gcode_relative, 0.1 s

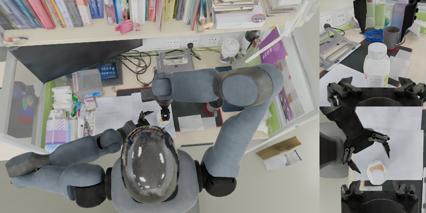R 316 -63 210, -1 -1 -100, 100 4 -1, 74. L 313 -39 113, 43 -73 -54, -86 -51 0, 103. Camera -49 -21 1299, 34 -2 -94, -8 -100 -1

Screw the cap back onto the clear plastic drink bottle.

T1 G91 G1 X-0.7 Y0.0 Z3.6 A-0.1 B0.2 C0.0 S74.3
T2 G91 G1 X-6.6 Y10.8 Z7.8 A0.0 B0.0 C0.0 S102.9
